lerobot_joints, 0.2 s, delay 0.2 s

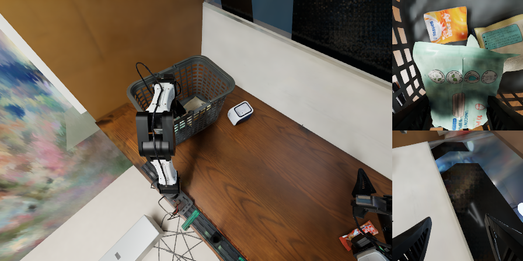R joints -14 92 48 79 -58 -47, 406 -195 365, 63 72 29, -4 -35 94, 73. L joints 45 97 78 -67 1 -34, 230 474 137, 7 5 -100, 98 -21 5, 66. Camera -44 64 819, 38 36 -85, 69 -72 0
{"right_j1.pos": -13.7, "right_j2.pos": 92.2, "right_j3.pos": 47.8, "right_j4.pos": 79.1, "right_j5.pos": -57.5, "right_j6.pos": -46.9, "right_grip.pos": 75, "left_j1.pos": 44.8, "left_j2.pos": 96.7, "left_j3.pos": 77.8, "left_j4.pos": -66.8, "left_j5.pos": 1.3, "left_j6.pos": -33.6, "left_grip.pos": 68}

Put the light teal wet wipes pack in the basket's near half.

{"right_j1.pos": -13.7, "right_j2.pos": 92.2, "right_j3.pos": 47.8, "right_j4.pos": 79.1, "right_j5.pos": -57.5, "right_j6.pos": -46.9, "right_grip.pos": 75, "left_j1.pos": 45.0, "left_j2.pos": 101.1, "left_j3.pos": 68.8, "left_j4.pos": -58.6, "left_j5.pos": 0.6, "left_j6.pos": -34.8, "left_grip.pos": 63}
